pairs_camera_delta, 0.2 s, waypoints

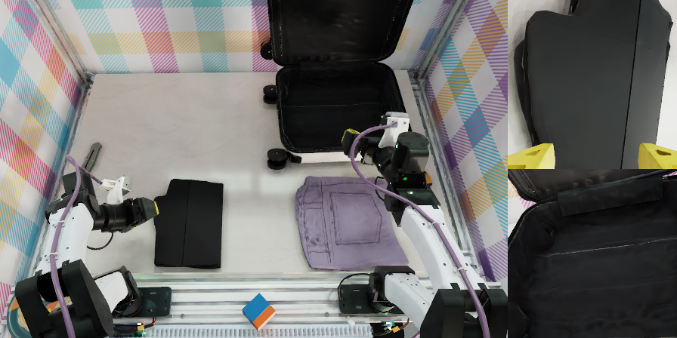R 283 -85 890, -14 -62 77, 98 2 19, 93. L -266 116 928, 57 5 82, 76 -41 -50, 42. Camera 953, -1 -49 -87

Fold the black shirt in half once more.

R: position x=+0 y=+0 z=+0 | L: position x=-6 y=-6 z=-12 rotation rx=+3.5 ry=+1.3 rz=+0.4 grip=+8
